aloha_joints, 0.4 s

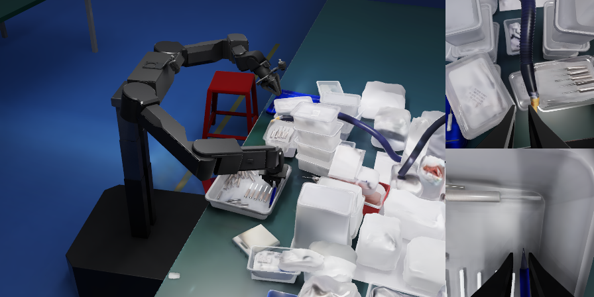R joints -77 37 91 -68 -64 49 53, 632 -187 15, 9 24 -97, 99 -11 6, 18. L joints 81 -45 -74 119 72 56 -69, 598 164 226, 64 -19 -75, -28 -96 0, 15. Torso joints 140. Base. Camera 726 -1755 1248, -15 81 -56, 98 19 0
[1.422, -0.782, -1.297, 2.084, 1.261, 0.972, -1.204, 0.15, -1.345, 0.640, 1.589, -1.194, -1.116, 0.847, 0.930, 0.18, 0.140, 0.000, 0.000, 0.000]

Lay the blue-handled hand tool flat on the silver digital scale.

[1.422, -0.782, -1.297, 2.084, 1.261, 0.972, -1.204, 0.15, -1.342, 0.654, 1.594, -1.176, -1.089, 0.841, 0.921, 0.17, 0.140, 0.000, 0.000, -0.001]
